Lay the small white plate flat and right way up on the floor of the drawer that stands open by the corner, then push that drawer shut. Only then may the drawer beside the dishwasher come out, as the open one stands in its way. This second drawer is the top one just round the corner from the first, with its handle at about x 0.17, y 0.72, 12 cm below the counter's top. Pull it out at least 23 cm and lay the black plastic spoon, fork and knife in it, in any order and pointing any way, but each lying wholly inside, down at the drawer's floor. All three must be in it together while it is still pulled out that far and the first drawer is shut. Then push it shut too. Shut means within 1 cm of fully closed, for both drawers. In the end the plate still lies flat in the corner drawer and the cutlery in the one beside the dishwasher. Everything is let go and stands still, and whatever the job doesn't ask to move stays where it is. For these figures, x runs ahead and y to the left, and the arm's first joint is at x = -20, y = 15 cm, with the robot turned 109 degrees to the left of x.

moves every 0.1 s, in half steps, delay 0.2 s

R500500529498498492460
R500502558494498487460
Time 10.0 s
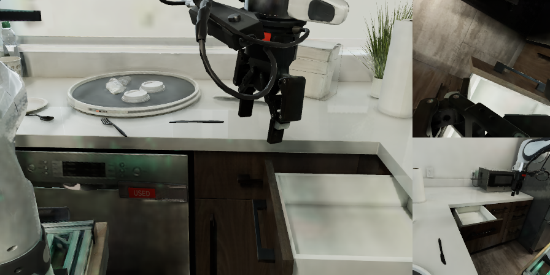C524 R521561389492600506462492592084e412465363

R502502585492498479460
R497502597491498476460
R495502597490498474465
R494500566492498479474
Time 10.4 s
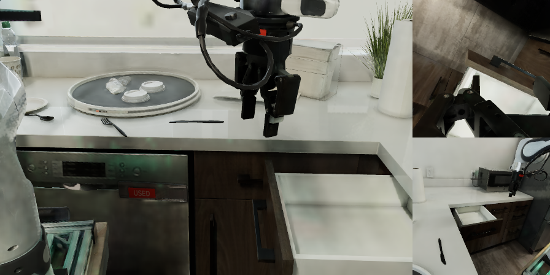C524 R522561400499600503459497591054e411465364

R495498562491498478483
R500498563491498476492
R500498573490498474500
R498498559491500478500
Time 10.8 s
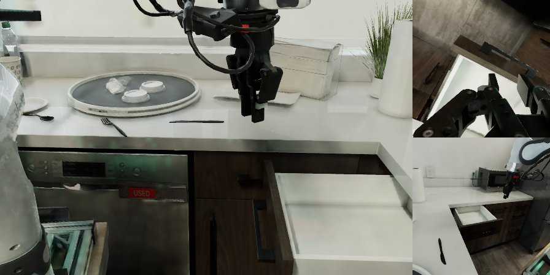C524 R522561413509600500458504591027e410465366

R499500561489500478500
R503500566489500476500
R504502578488498474500
R505504565492498479500
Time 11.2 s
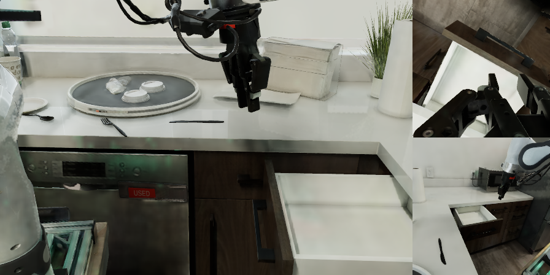C524 R521561424519598496457512590027e409465368

R508502569492498479500
R513500573492498479500
R515498585491498478500
R516498570492498481500
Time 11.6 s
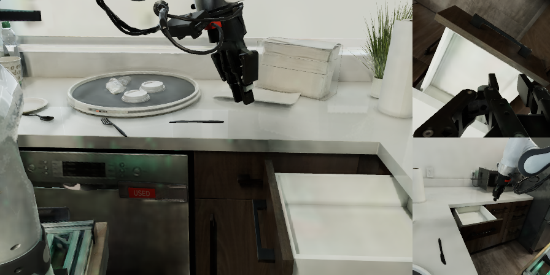C524 R520562435530595493457520588027e410465371

R518498574492498481500
R521498577492498479500
R520498588491498478500
R518498574495500483500
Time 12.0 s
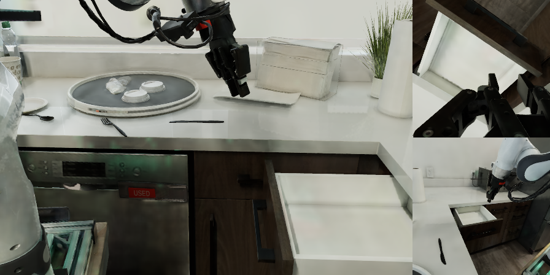C524 R520562447539592490458528586027e413465374

R512500578496498485500
R513498580495498483500
R510498591492498481500
R509500572494500485500
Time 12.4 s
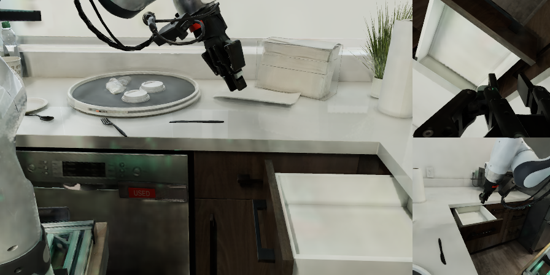C524 R519562459548587488459534584027e418464379

R504500576495498489500
R502500579497498488500
R499500588496498487500
R500500573497498490500
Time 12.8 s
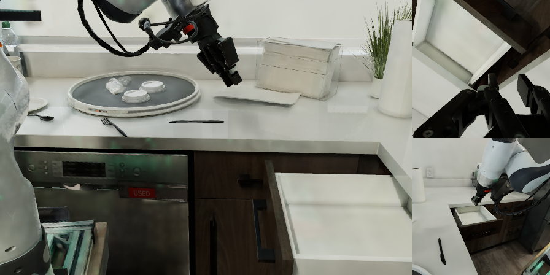C524 R518563469554583487459539583027e424464383

R495502576498498492500
R492502579498498492500
R484504588498496492500
R485506575
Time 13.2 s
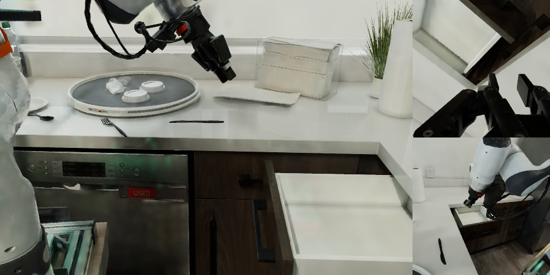C524 R515563480559580487459543581027e434465386

R478508575499496498500
R473508579500496500500
R467508585502494499500
R473508571
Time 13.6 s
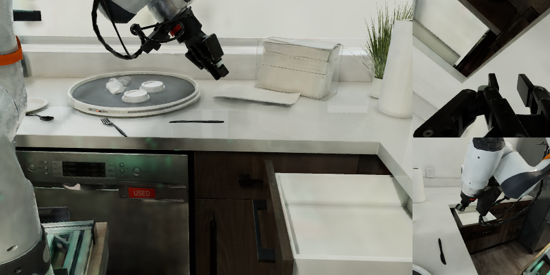C524 R511565492562578489458545579027e446468390

R466510568502494501500
R461510568501494502500
R452512572501492504500
R463508559
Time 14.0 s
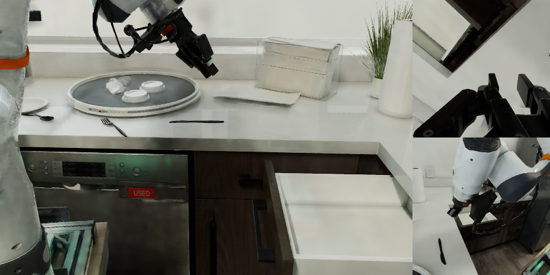C524 R504567503561579493454543578027e452471395

R458510556504494505500
R456512555505494509500
R447514559505492511500
R456510548505494509500
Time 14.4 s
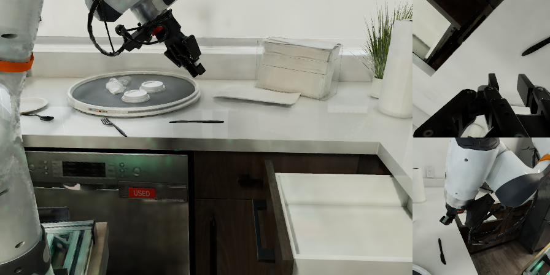C524 R495569511558581497449540576027e455474399

R445514547506492513500
R436516546507492517500
R425518549509490522500
R438514539508494519500
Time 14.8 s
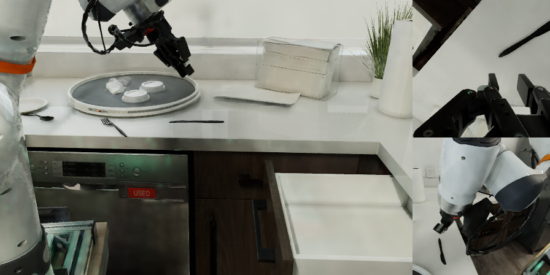C524 R487571518554584502443535574027e457476402

R433514534509492522500
R427516534509492524500
R414518534508490529500
R432516524507490523500
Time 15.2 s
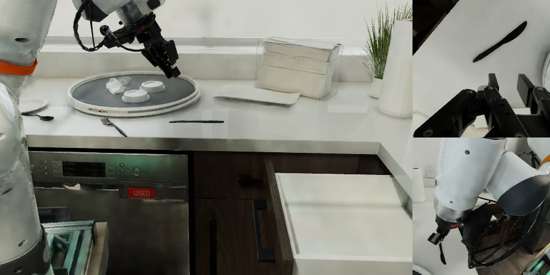C524 R476573523545589508437526573027e458478404

R428518519507488525500
R423520516508488529500
R414522513507486531500
R409522510508486533500
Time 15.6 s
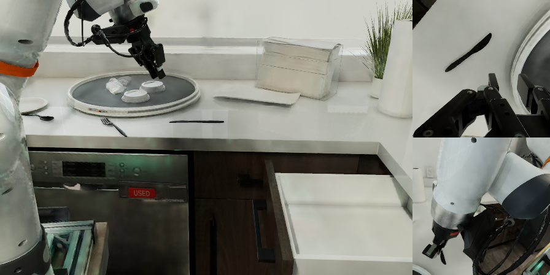C524 R465576528533593514431514571027e459479405

R409522508510486535500
R412522507510486535500
R412522507510486535500
R412524507510486535500
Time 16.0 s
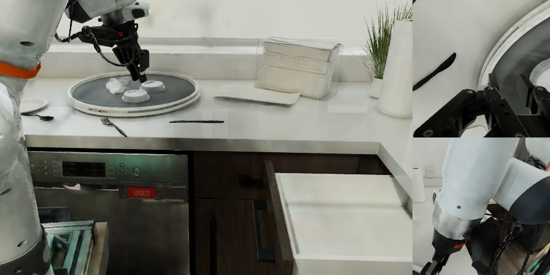C524 R450579531517596521425499566027e461480405

R412522507510486535500
R410522507510486535500
R409520508511486536500
R411520509513486536500
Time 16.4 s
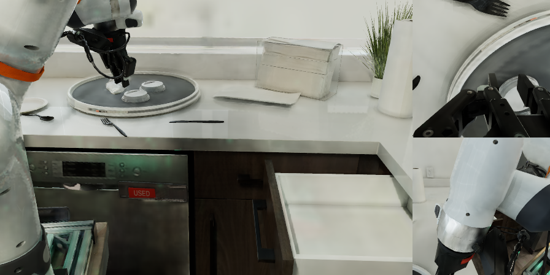C524 R436583533500596527423483561027e465483406

R409520510513486536500
R409520508513486536500
R411518509510486535500
R407518511511486536500
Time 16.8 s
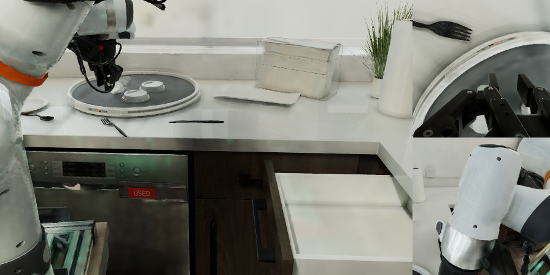C524 R424585535484594532423468555027e469487408

R404518514511486536500
R404518514511486536500
R400518515513486536500
R401518517513486536500
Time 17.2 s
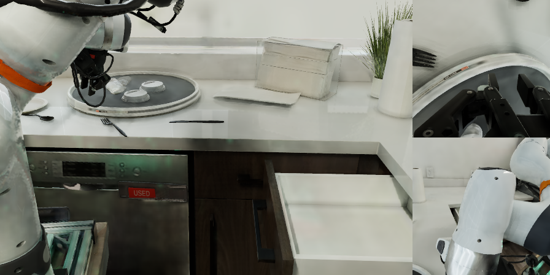C524 R409589536464587535427451547027e475495412

R405520517512486534500
R409522518512486534500
R416522520511488532500
R428520523510490528500
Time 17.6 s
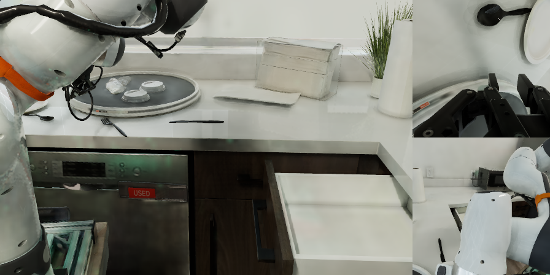C524 R394591537448577537433436539027e479505417

R440518524509492524500
R459512523507496517500
R469510522506496513500
R475508520505498511500
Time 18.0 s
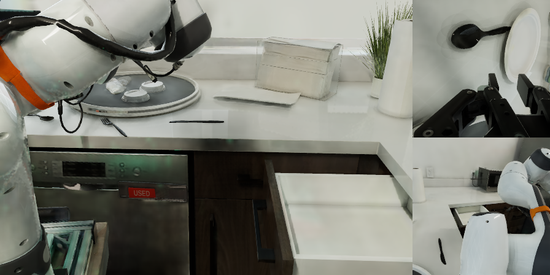C524 R384593538436568537440427533027e482515422

R476506517505498509500
R478504517505498509500
R480504516504498507500
R482504516504498507500
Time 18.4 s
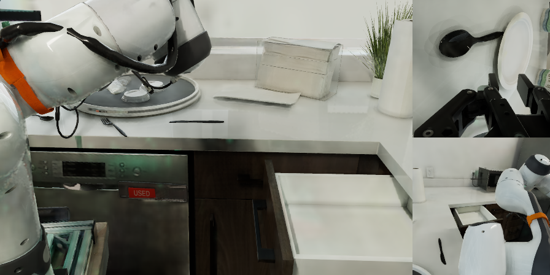C524 R380595539433564537444423530027e482520424

R481504514504498507500
R483502513504498507500
R487500512
R493498512
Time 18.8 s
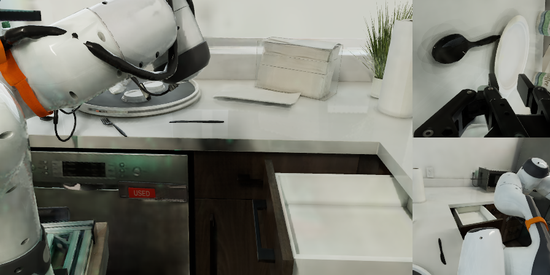C524 R377596540430561537446421529027e482524425

R497496511
R499496511
R499496511
R499496511
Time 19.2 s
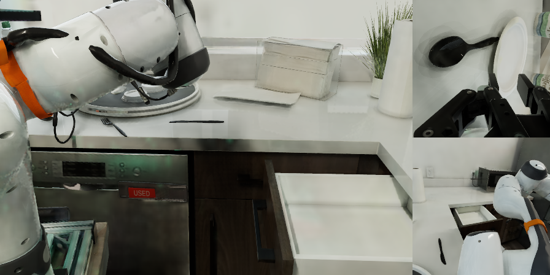C524 R377596540429560537447420528027e482526426

R498496509
R500498506
hold
hold
